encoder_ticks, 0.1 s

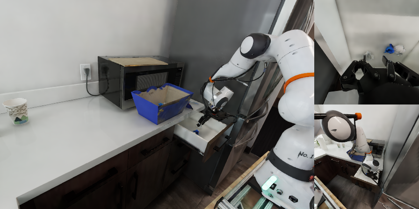R joints -28 49 3 -110 58 163 -92, 543 -264 -106, 29 15 -94, -16 98 11, 64. Camera -27 661 496, 70 -57 -43, -58 -80 13
1724,2605,2077,798,2709,3902,1002,64

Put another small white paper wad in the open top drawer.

1709,2640,2095,831,2725,3928,972,65
